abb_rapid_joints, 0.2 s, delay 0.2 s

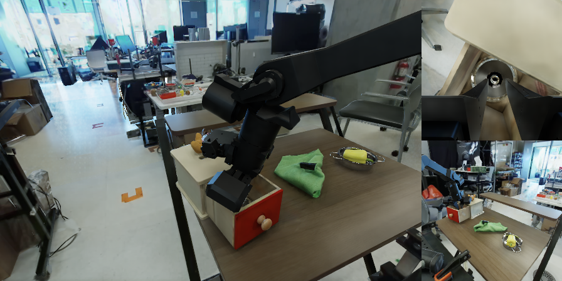R joints 31 154 130 -50 2 -8, 494 293 76, 26 13 -96, 62 -78 7, 25. Camera 199 450 365, 84 -30 -46, -36 -93 -4
MoveAbsJ [31.2,154.0,130.4,-49.5,1.6,-8.3], vmax, fine, tool0;
g_MoveTo 24.9;

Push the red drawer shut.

MoveAbsJ [33.2,138.9,113.7,-45.8,3.5,3.9], vmax, fine, tool0;
g_MoveTo 25.0;
